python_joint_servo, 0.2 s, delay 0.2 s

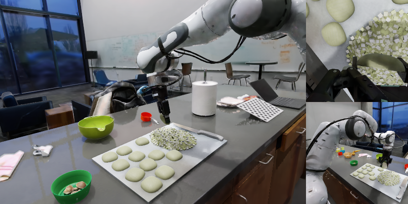R joints -8 29 3 -88 -2 102 116, 615 -63 122, -27 1 -96, 83 -51 -24, 65. Camera 51 507 429, 73 -64 -26, -67 -74 -4
arm.servo_j([-0.141, 0.504, 0.056, -1.534, -0.038, 1.778, 2.024])
arm.gripper.move(0.065)

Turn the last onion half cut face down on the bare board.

arm.servo_j([-0.275, 0.423, 0.159, -1.723, 0.267, 1.972, 1.690])
arm.gripper.move(0.048)
